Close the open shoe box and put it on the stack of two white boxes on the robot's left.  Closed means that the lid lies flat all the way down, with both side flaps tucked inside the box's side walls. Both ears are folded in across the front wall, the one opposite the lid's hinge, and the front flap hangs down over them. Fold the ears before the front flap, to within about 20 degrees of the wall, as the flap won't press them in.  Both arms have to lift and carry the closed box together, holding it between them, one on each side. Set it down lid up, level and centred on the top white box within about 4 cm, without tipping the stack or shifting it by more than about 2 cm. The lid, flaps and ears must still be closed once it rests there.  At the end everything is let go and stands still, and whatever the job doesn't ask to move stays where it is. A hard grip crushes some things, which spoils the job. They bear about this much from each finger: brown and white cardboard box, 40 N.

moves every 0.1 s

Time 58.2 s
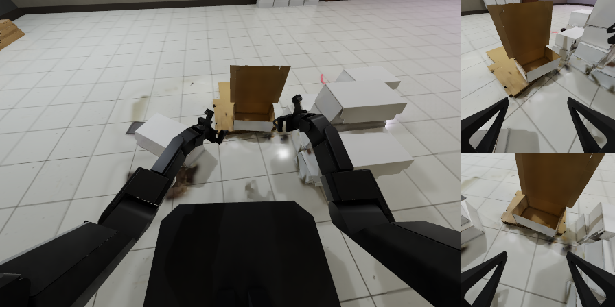C560 R566621368473562573594500535099e598599258 L488628363555545571579499439099e426599261

B520499497
B521499497
B521500497
B521500497
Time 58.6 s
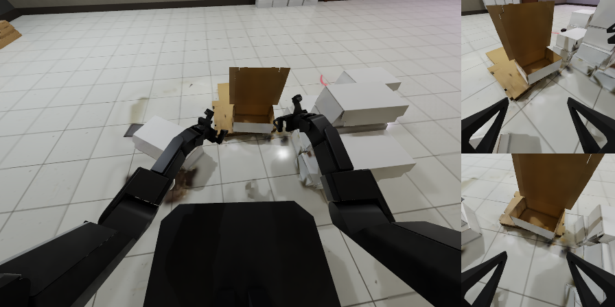C561 R563615362473562573594500534099e594593251 L486622357555545570579499438099e422593256

B520500497
B520499497
B520499497
B520499497
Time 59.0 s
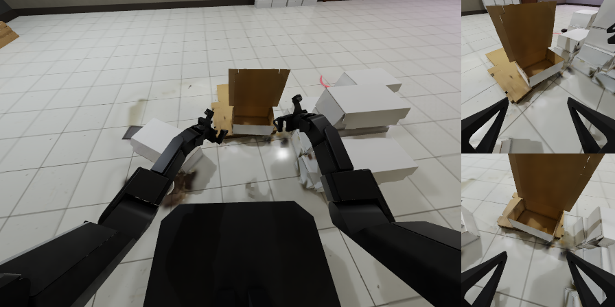C560 R564618366473562573594500535099e596596256 L487624360555545571579499439099e424595258

B520499497
B520499497
B520499497
B521499497
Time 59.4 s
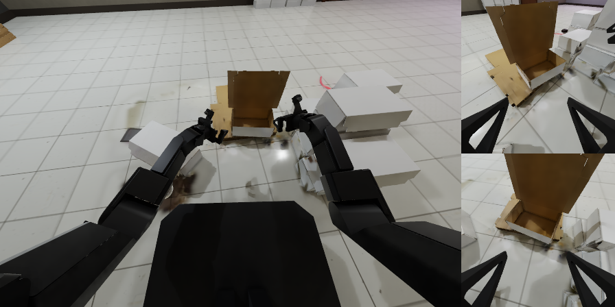C560 R566615365473562573594500535099e598593254 L489622359555545571579499439099e426593257

B521500497
B521500497
B521500497
B520499497
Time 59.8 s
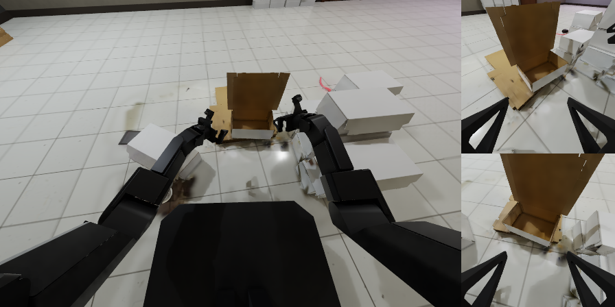C561 R562620365473562573594500535099e594598254 L484627359555545571579499439099e422598257

B520499497
B520499497
B520499497
B520499497
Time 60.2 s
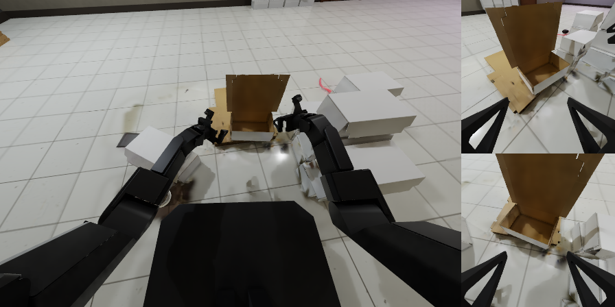C560 R559617368474562573594500534099e590595257 L482624363555545570579499438099e418595262

B520499497
B520500497
B520500497
B520500497
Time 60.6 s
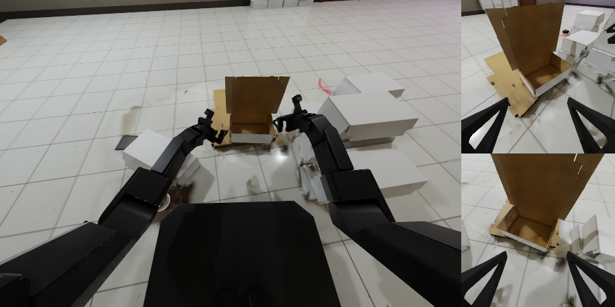C560 R565618366473562573594500535099e598597255 L488625360555545571579499439099e426596258

B521499497
B521499497
B521499497
B521499497
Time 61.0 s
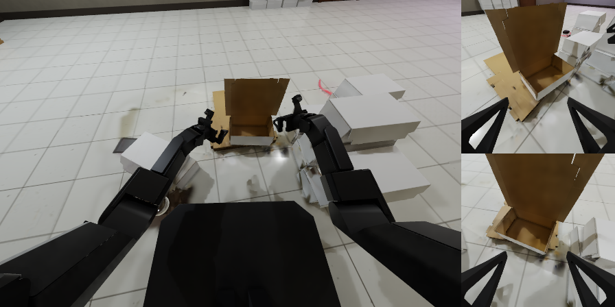C561 R561622369472562573593500536099e594600259 L484628363554545571580499440099e422599260

B520499497
B520499497
B520500497
B520500497
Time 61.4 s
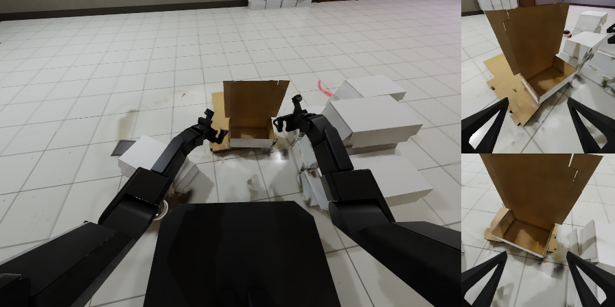C561 R563623367473562573594500535099e595601256 L486629361555545571579499439099e423600259

B520500497
B520499497
B520499497
B520499497
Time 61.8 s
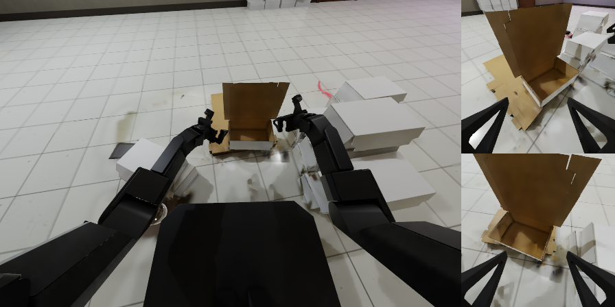C561 R564621363473562573594500534099e595599252 L486628359555545570579499438099e423599257

B521499497
B521499497
B521499497
B521500497
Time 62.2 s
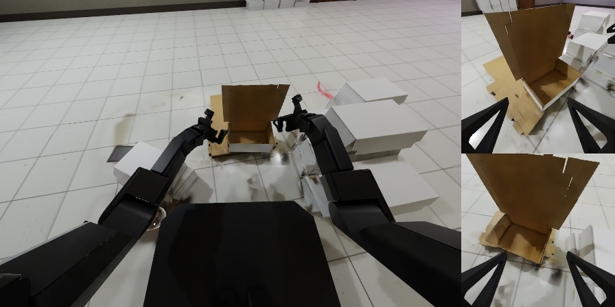C561 R566619363474562574594500533099e596598252 L489626359556545570578499438099e424597258

B520500497
B520500497
B520499497
B520499497
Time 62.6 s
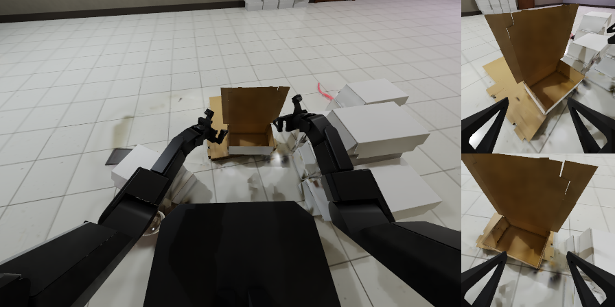C560 R561618362472562573593500536099e595596252 L484624356554545571580499440099e423595253

B520499497
B520499497
B520500497
B521500498
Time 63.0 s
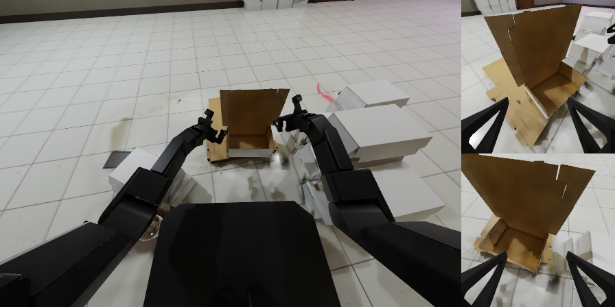C560 R564617365473562573594500534099e595595254 L486624361555545570579499438099e423595259

B521500497
B521499497
B521499497
B520499497
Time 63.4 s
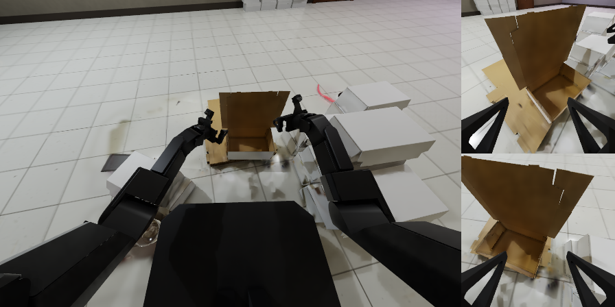C561 R565619364473562573594500534099e597597253 L488625359555545570579499438099e425596257

B520499497
B520499497
B520499497
B520500497
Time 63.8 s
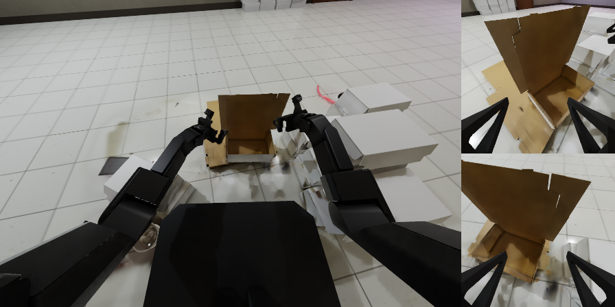C560 R564614369473562573594500535099e597592258 L487621363555545571579499439099e425592261

B520500497
B520500497
B521499497
B516499498
